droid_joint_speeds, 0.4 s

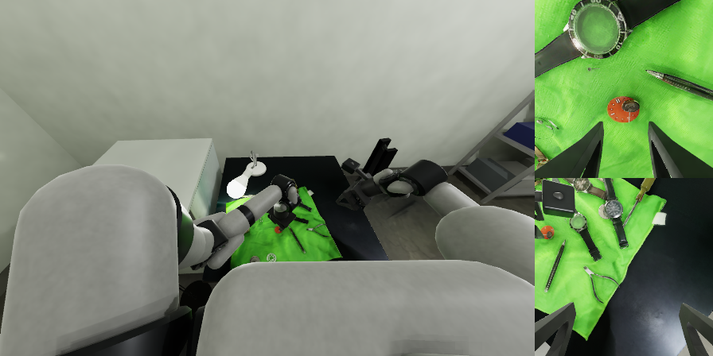R joints 14 60 14 -147 28 70 -35, 444 -223 210, 39 34 -86, 67 -74 1, 89. L joints -17 6 -44 -85 26 88 9, 422 8 42, -1 1 -100, -70 -72 0, 38. Torso joints 624. Base. Camera 63 62 687, 70 0 -71, -1 -100 0

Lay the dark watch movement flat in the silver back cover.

[0.00, 0.00, 0.00, 0.00, 0.00, 0.00, 0.00, 0.01, -0.02, -0.04, -0.02, 0.11, -0.15, -0.07, -0.12, 0.59, 0.000, 0.000, 0.000, 0.000]
